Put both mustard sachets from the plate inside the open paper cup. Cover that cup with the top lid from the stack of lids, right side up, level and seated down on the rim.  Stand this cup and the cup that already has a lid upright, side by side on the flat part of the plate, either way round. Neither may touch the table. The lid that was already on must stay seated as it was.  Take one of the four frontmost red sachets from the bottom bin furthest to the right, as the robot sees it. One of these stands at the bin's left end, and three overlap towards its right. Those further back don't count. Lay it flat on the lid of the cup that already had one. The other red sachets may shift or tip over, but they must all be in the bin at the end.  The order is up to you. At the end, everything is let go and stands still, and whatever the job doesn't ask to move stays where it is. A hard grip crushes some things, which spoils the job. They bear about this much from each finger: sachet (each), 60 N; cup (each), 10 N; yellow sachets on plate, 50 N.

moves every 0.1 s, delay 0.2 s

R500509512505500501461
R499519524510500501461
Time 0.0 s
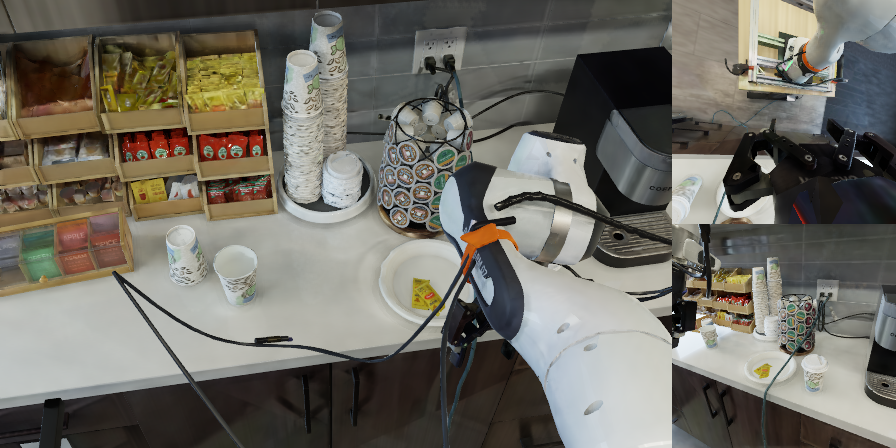C549 R550715373484592464410472468089e547634282

R499526533513500502465
R498531537515499503475
R497532539516499504485
R495531539516499504495
R494530540516499504500
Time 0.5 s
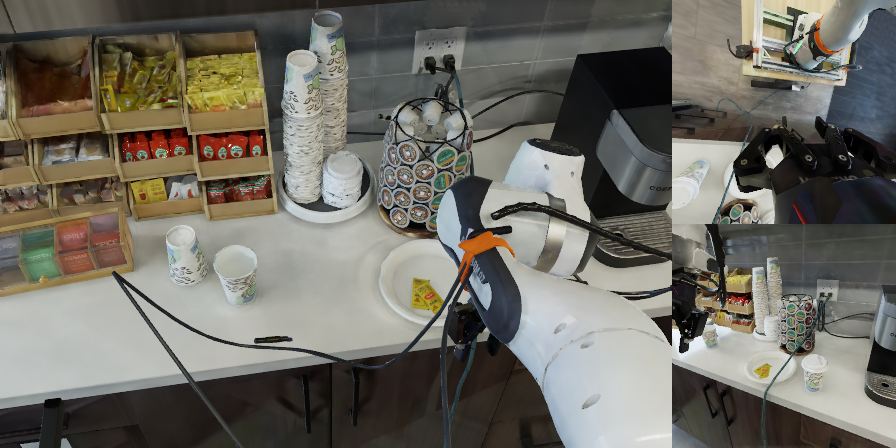C549 R551722382484596476410476465052e548633282

R494530541516499504500
R494530540516498504500
R495530540516498505500
R495531541516498505500
R495530540516499504500
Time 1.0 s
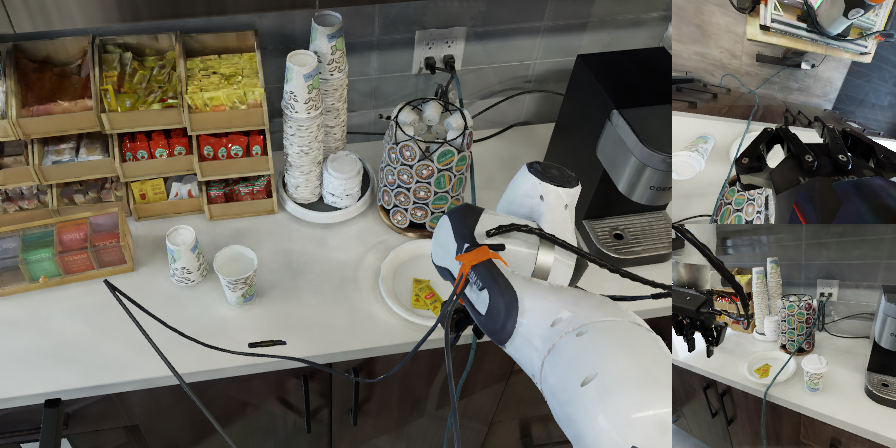C549 R549734397481598495410481460050e549632286

R496530541516499504500
R496531541517499503500
R497530541516499503500
R498531540516499503500
R498531541516498502500
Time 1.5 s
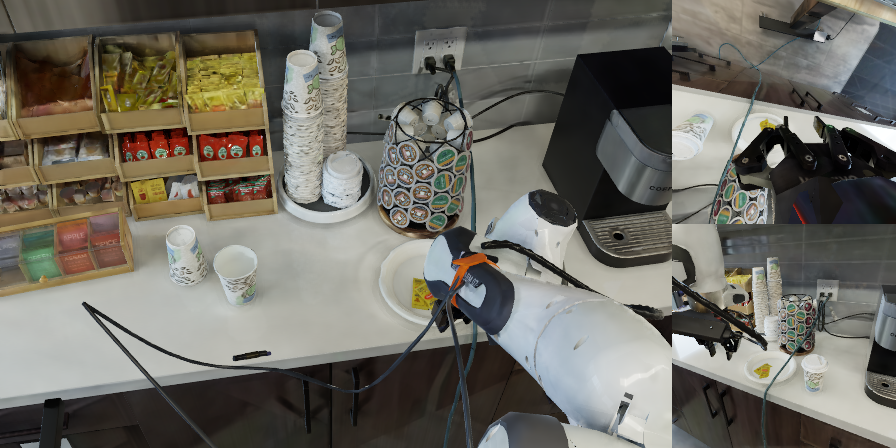C549 R548744412477596515411485456050e551631295

R500531541516498502500
R501532541516499501500
R502532541516499500500
R503530539515499499500
R505520532511499498500
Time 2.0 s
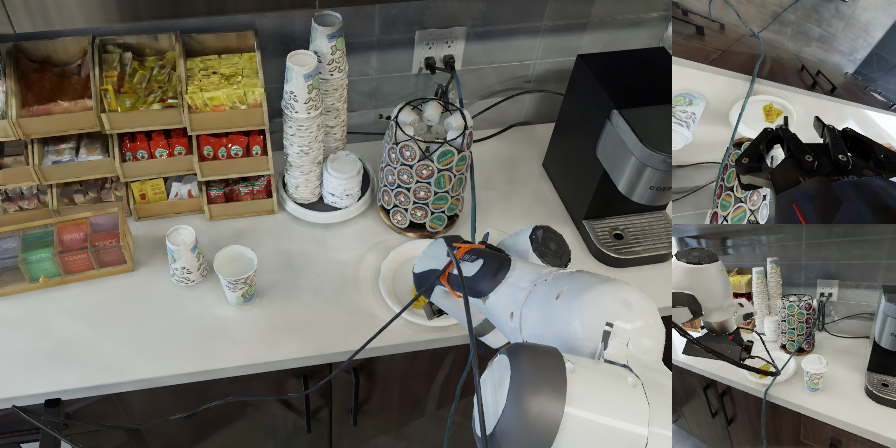C549 R545755426471589534412489453050e554630310

R505515531510499498500
R505511529510499498500
R503510526509499500500
R500508523509499502500
R498507519508499503500
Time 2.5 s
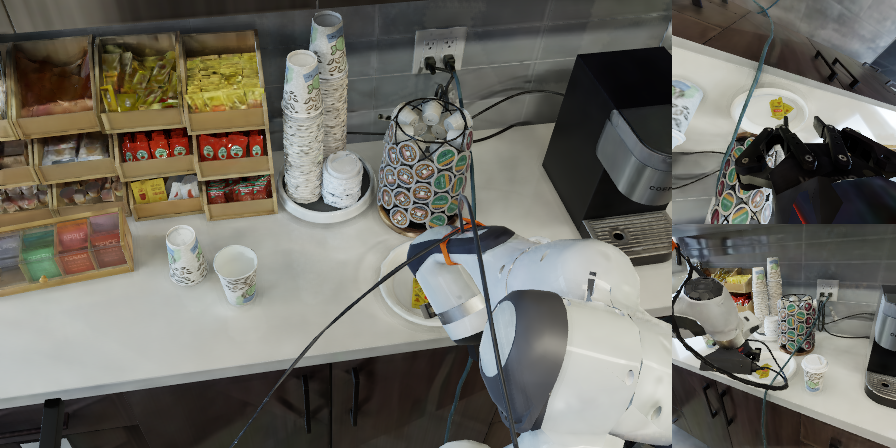C549 R546764435473585545412497452050e558633325

R498506517507499504500
R497505516507499504500
R498504516507500503500
R498504517507500503500
R498505516506499503500
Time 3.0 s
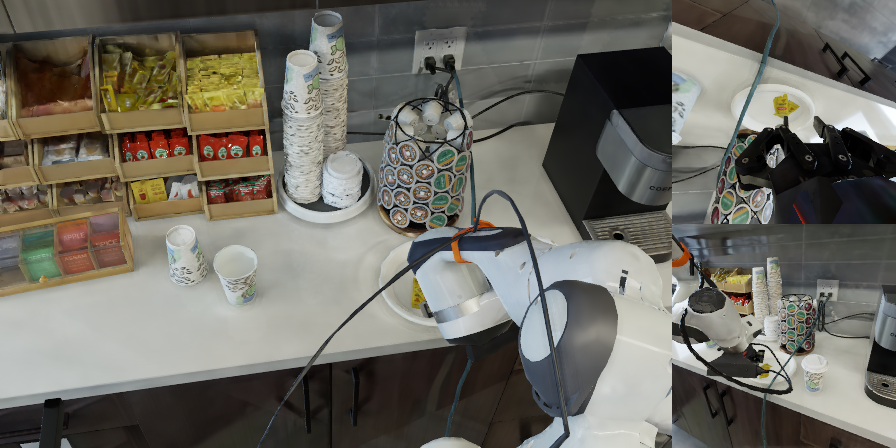C549 R546767439472582549412499452050e568638330

R498503513505499503500
R499502511504499502500
R500500510503499501500
R500500509503499500500
R501499509
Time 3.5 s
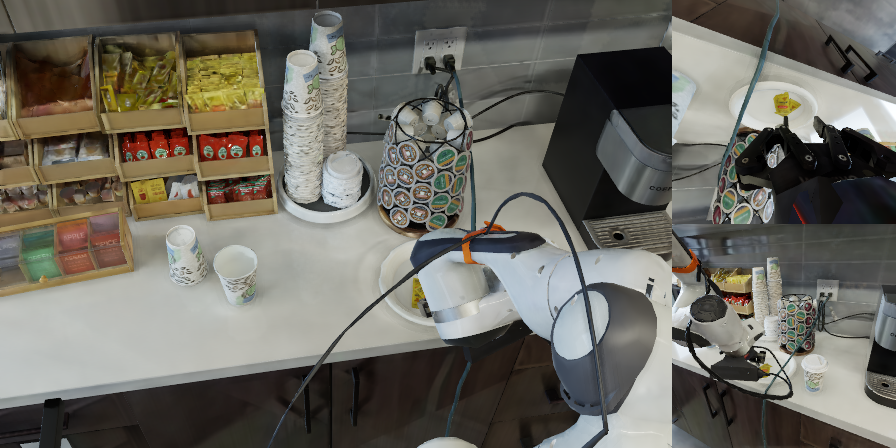C549 R545769441470580552412498452050e576642331

R501499508
R501500507
R501500505
R500500503
hold
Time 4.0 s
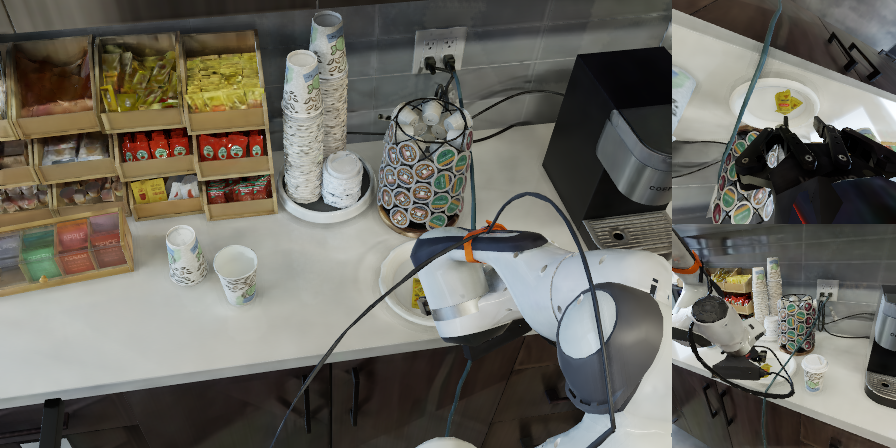C549 R546768443470579553412500452050e577643332

hold
hold
hold
hold
R506512505500497500500
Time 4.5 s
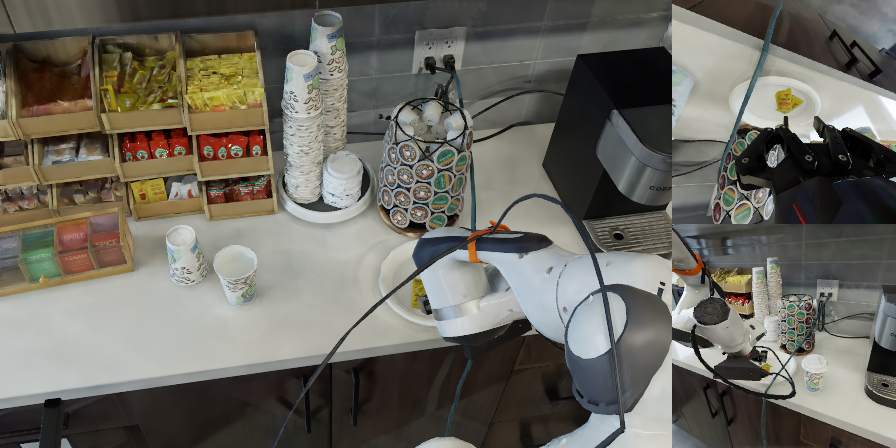C549 R545769444469578554413500451050e579645333

R510522511500495500500
R509522512499495500500
R507524514500495502500
R505522514500494503500
R505520514500494503500
R504517513500495503500
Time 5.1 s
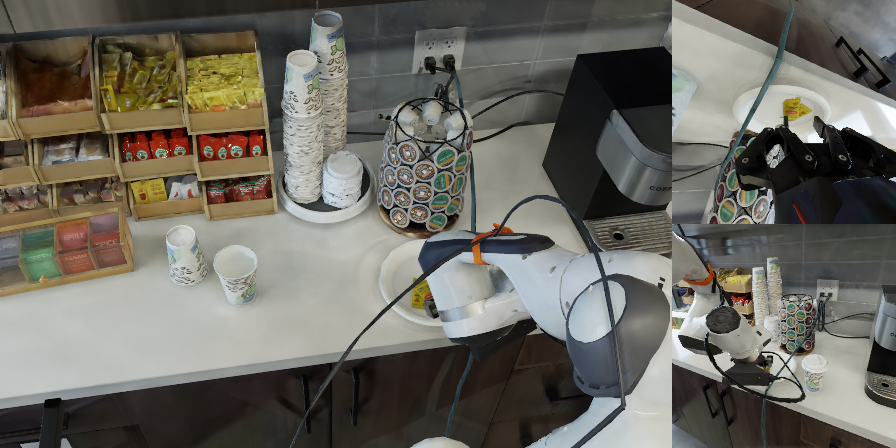C549 R549775447469579553415502448050e582649337

R502514510500496503500
R499512508500497503500
R498510506500498503500
R498506505500498503500
R499505504
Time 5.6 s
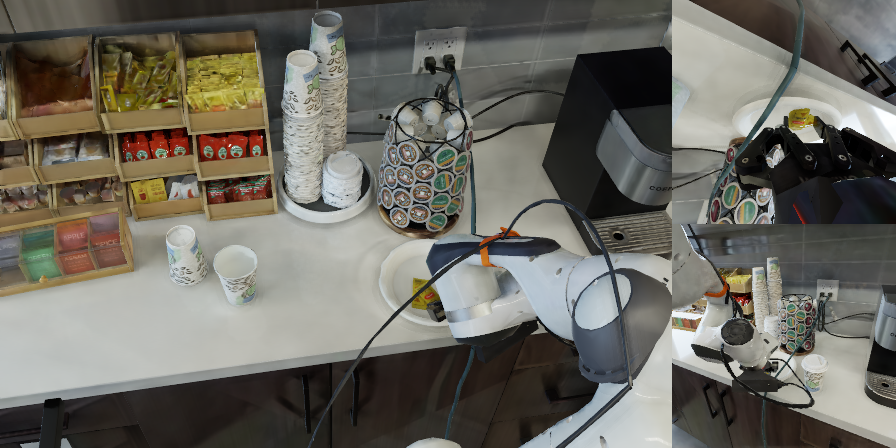C549 R551782449467579551417501445050e585654342

R499505504
R499506504
R499506504
R500504504
R501502503
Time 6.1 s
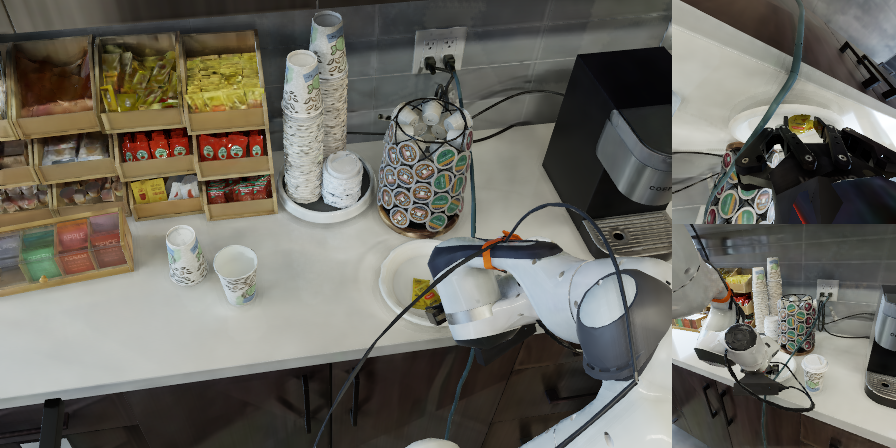C549 R550785450465579550417500444050e587657343

R501502502
R501502502
R501502502
R501502502
R501502501
R501502501
R501502501
R501500501
R500498501
R501498501500500500460
R501498501500500500460
R500499500500500500460
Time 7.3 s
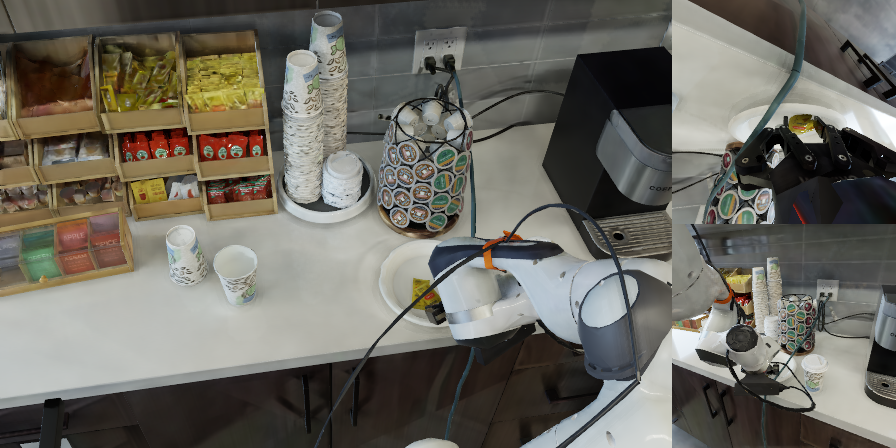C549 R550785450465579551418500443049e588658344

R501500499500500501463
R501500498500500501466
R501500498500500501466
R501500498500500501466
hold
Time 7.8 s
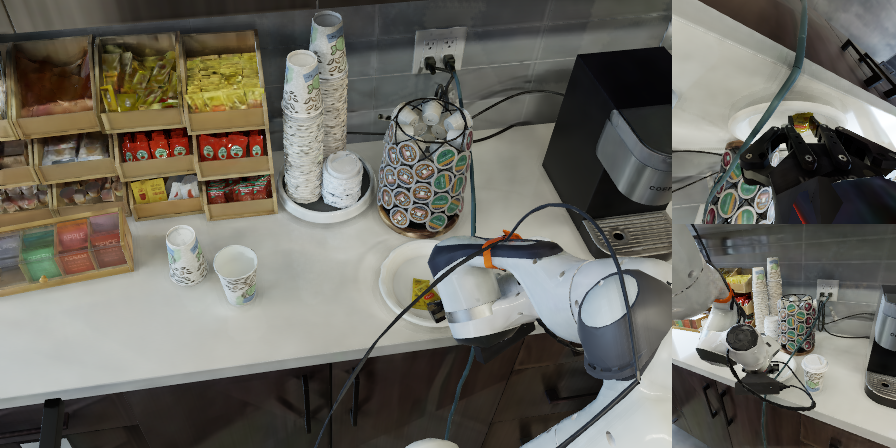C549 R550785451465579551418500443034e587657343

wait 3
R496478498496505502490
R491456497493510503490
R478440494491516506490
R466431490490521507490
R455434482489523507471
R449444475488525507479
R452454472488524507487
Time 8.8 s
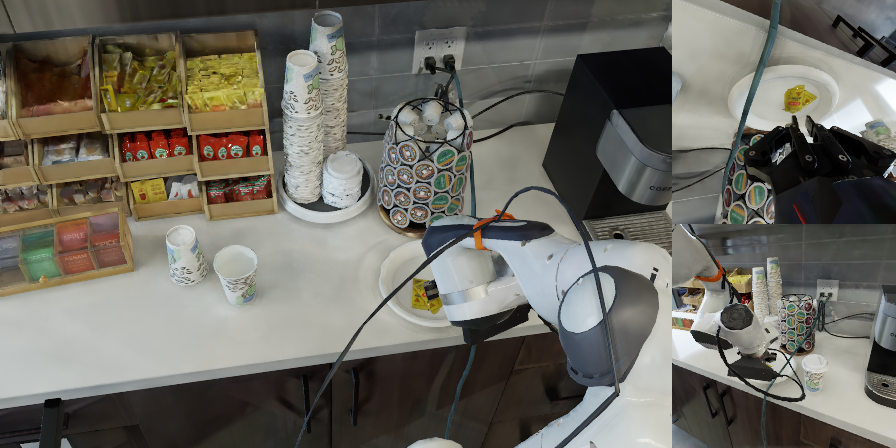C549 R545770454465577553411490456017e578648340

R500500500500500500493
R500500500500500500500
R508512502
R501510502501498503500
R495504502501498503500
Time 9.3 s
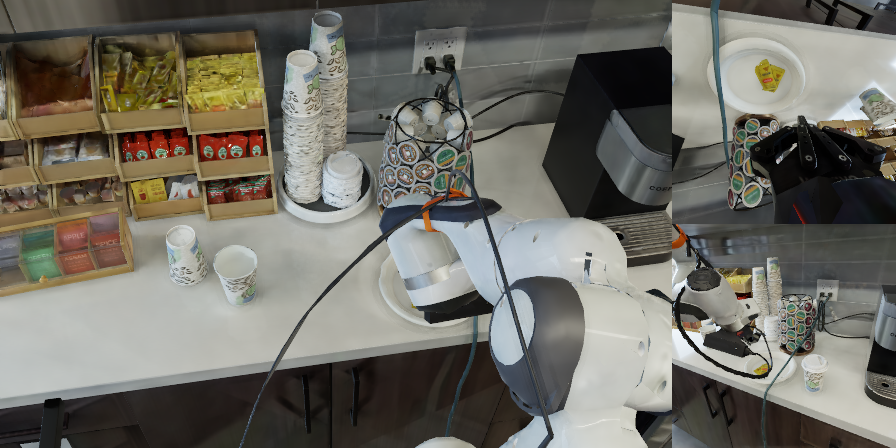C549 R535755452471578555405485471000e561636332

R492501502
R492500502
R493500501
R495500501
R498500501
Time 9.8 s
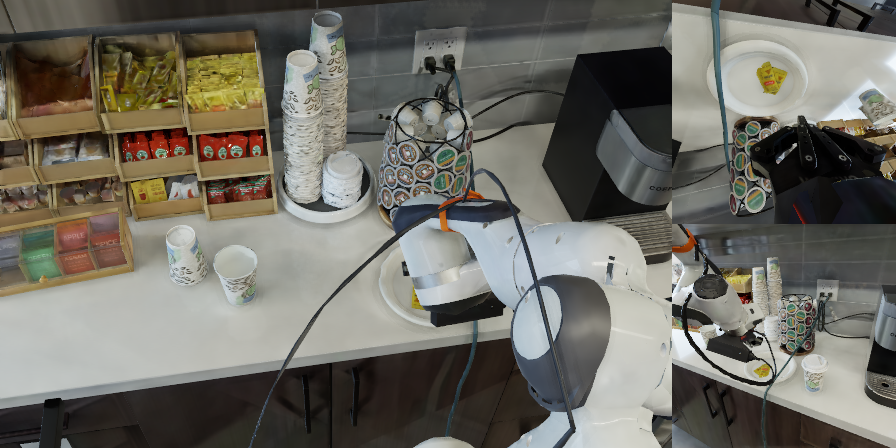C549 R535757452467577555406482470000e566638333

hold
hold
hold
hold
hold
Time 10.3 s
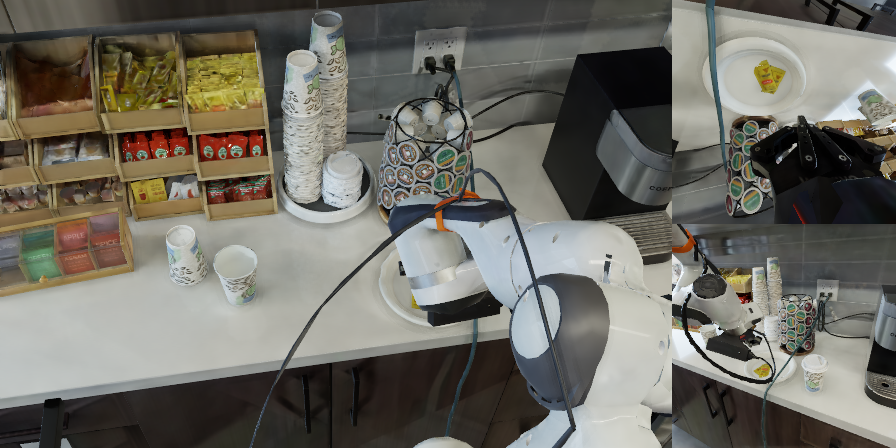C549 R534757452467577555407483469000e566638334

hold
hold
R507513500501497498540
R514526500501493496540
R517535500502491495540
R519540501503489496540
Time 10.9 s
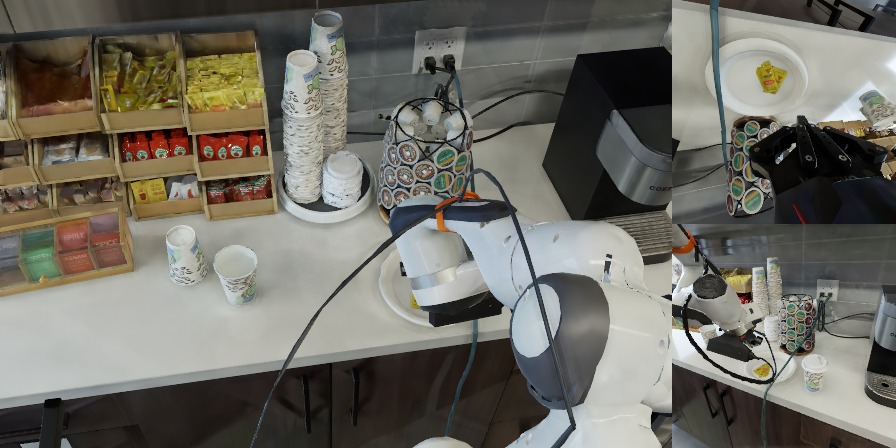C549 R535758452468577555407484468008e567639335

R519542503504489496531
R518540505504489496522
R515536506504490497512
R512531507504491497500
R510524508503493497500
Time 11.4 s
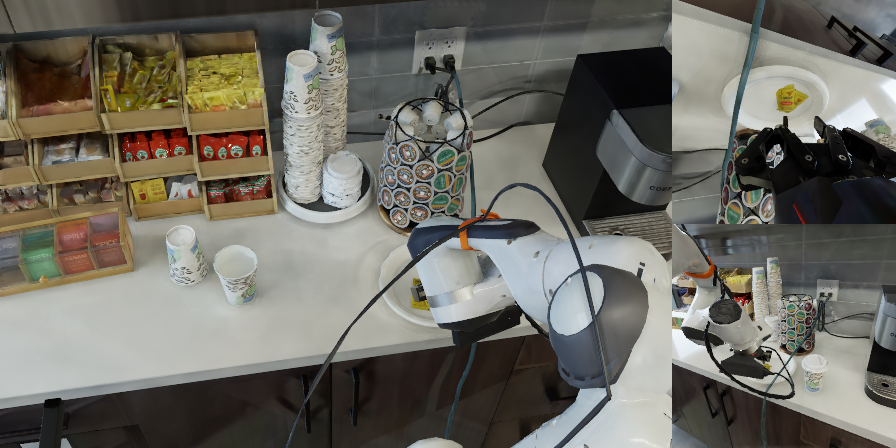C549 R544773451468579553410492456053e578648340

R508518508503495498500
R506514508503497498500
R504510508502498499500
R503508507
R502504507
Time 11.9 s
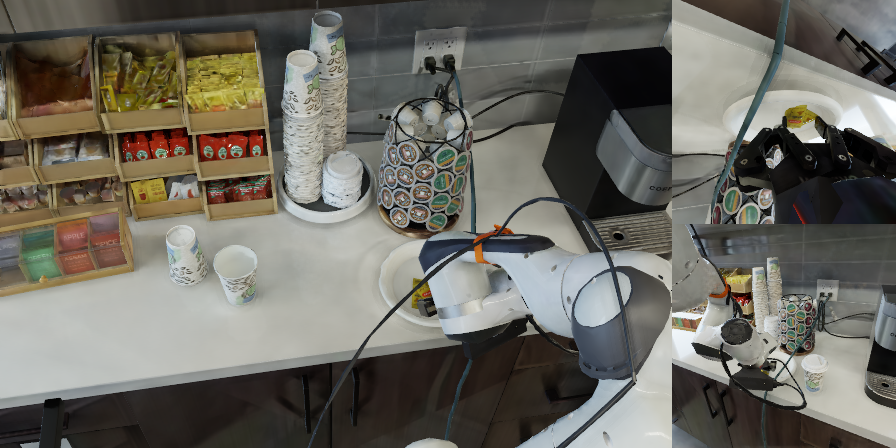C549 R547783451466579552414496449054e586656344

R502503506
R502504506
R503506505
R503508504
R503507503
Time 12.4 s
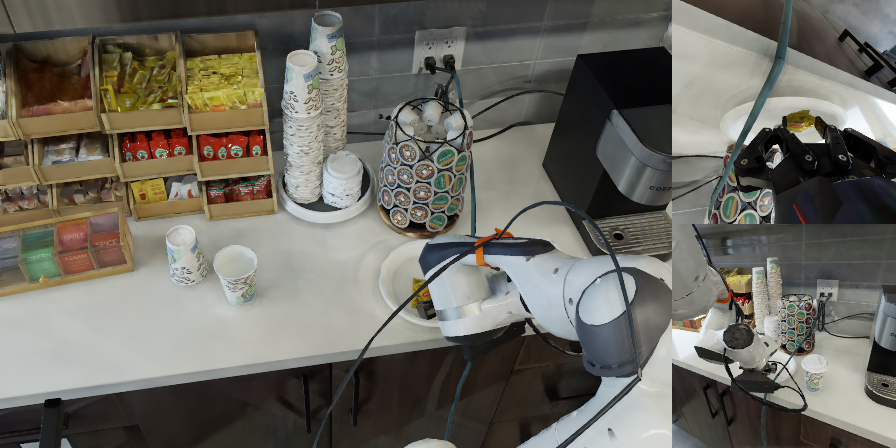C549 R547785452466578552414496449054e587659346

R502507502
R502507501
R502507501
R502507501
R502507501
R502507501
R502507501
R501505501
R500503501
R500503501500500500460
R500503501500500500460
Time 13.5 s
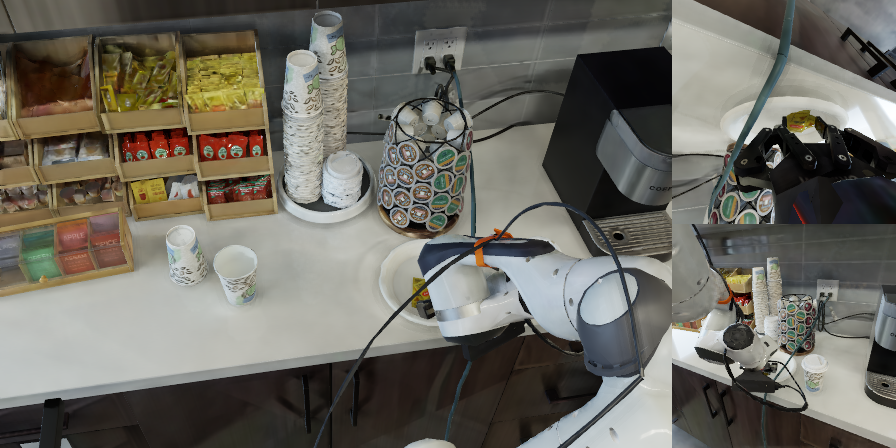C549 R547786453466578552414497449054e588660346

R499504500500500501460
R496505498499499501460
R496505497499499501465
R496505497499499501465
R496505497499499501465
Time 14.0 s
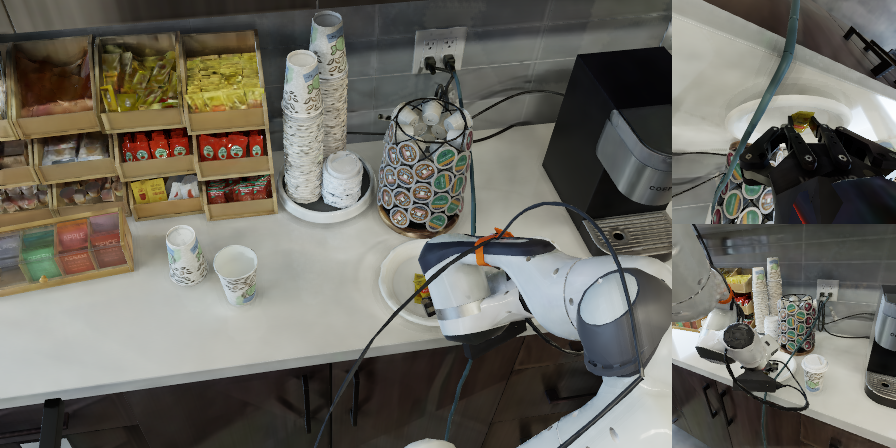C549 R548785454467578553414498450035e587659346

R496505497
R496505497
R496505497
R496505497
R491482496496503503490
R487460495493508504490
R473443491491515508490
R463429487491520509490
R455427479490523509490
R452435471488524509490
R455445468487524508490
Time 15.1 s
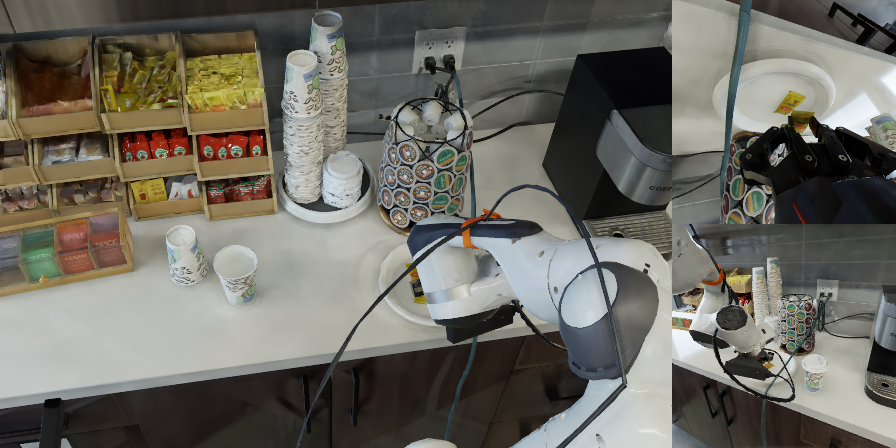C549 R539771456466577555409487462035e579651343

R471468470489518505490
R480480473489516503490
R485494474489514503490
R478492479489516505490
R479499482489515505490
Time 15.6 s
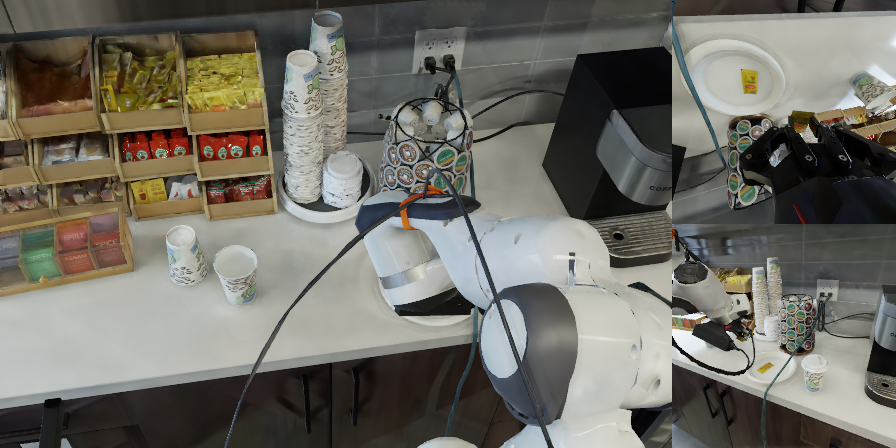C549 R523748451470576557405475483035e557634330

R472500484489516506490
R476507484489513505490
R474510486486514505490
R481516486486512504490
R476516488482514505490
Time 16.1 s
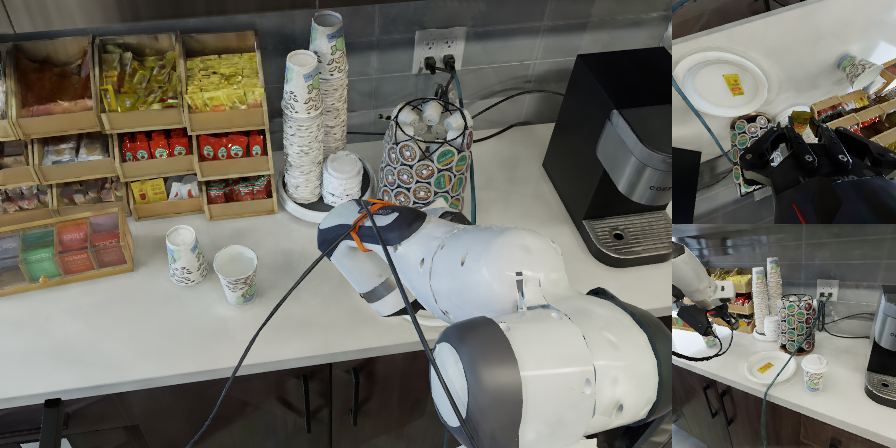C549 R513738449473577558406467500035e545629322

R473520489477516506490
R470521492473518507490
R469523496471520507490
R469525501470520507490
R468528504469520507490
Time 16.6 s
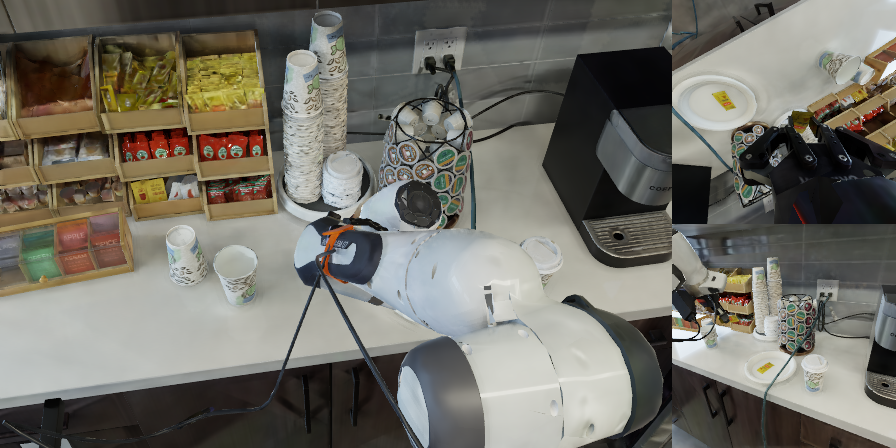C549 R501733448475583550410461519035e538628318

R466531507469520506490
R465533509469520506490
R464535510468520505490
R463536511468520505490
R461535511468520506490
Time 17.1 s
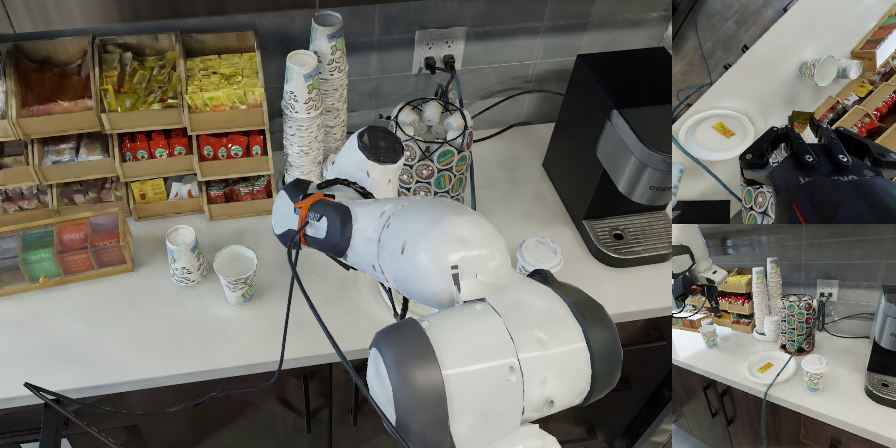C549 R488732451474591532421461547035e531629325

R458534511468520507490
R456534510468520508490
R457533509469519507490
R461533508472517506490
R466532505474515506490
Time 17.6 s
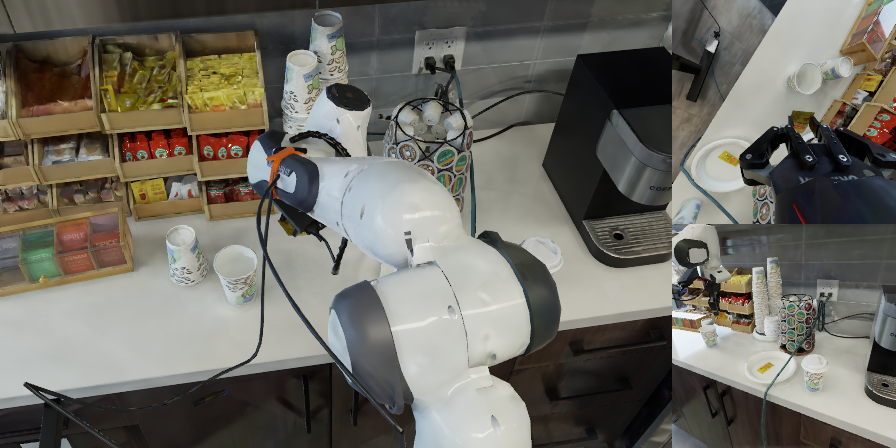C549 R474733457471595511435472571035e523634339

R476531500479511504490
R480529498480509504490
R483528495481509504490
R483526494482509504490
R484527493483508504490
